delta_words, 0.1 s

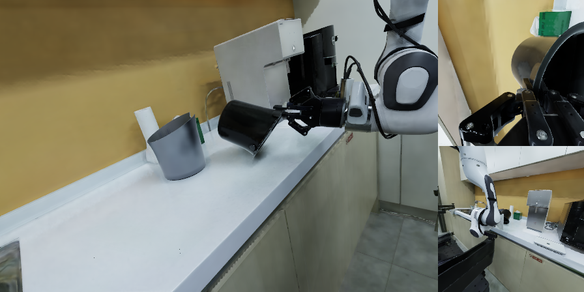R 135 141 611, -86 -18 47, -17 98 6, 12. Camera 656, -8 31 95, 97 25 0

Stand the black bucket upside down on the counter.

R left 3 down 1 away 12 tipaway 2 cw 1 tipleft 1 close 12
